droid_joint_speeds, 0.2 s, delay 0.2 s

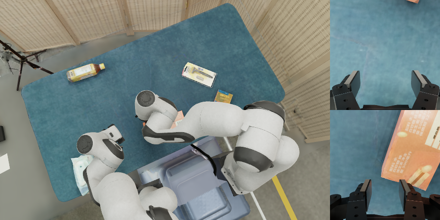R joints 20 12 22 -131 1 144 71, 391 129 130, -3 10 -99, -97 -26 0, 34. L joints 11 -19 3 -166 -20 145 61, 337 301 130, 5 -20 -98, -97 -25 0, 61. Camera 144 131 1342, 21 -9 -97, -37 -93 1

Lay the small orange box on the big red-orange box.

[-0.33, -0.33, -0.16, -0.37, 0.29, -0.04, -1.01, 0.51, -0.43, 0.07, -0.55, 0.02, -0.33, 0.23, -0.91, 0.28]
